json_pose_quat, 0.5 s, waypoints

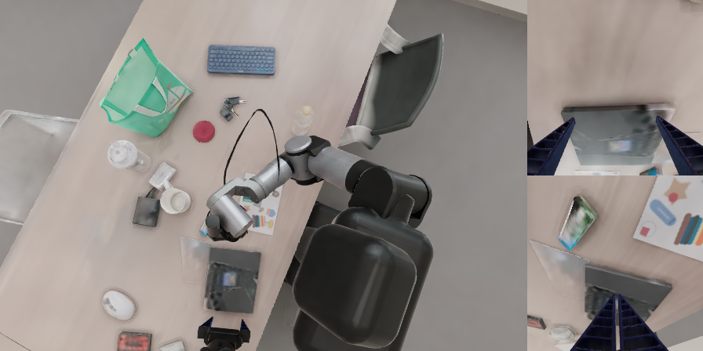R 317 48 108, 3 27 -96, -87 -48 -16, 6. L 213 317 50, 7 -20 -98, 95 30 0, 103. Camera 235 -64 1186, 5 -12 -99, -92 -38 0
{"right": {"position": [0.317, 0.048, 0.108], "rotation": [0.124, -0.857, 0.497, 0.055], "gripper": 0.006}, "left": {"position": [0.213, 0.317, 0.050], "rotation": [0.085, 0.588, 0.802, -0.060], "gripper": 0.103}}

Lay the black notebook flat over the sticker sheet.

{"right": {"position": [0.292, 0.068, 0.057], "rotation": [0.097, -0.803, 0.576, 0.120], "gripper": 0.005}}
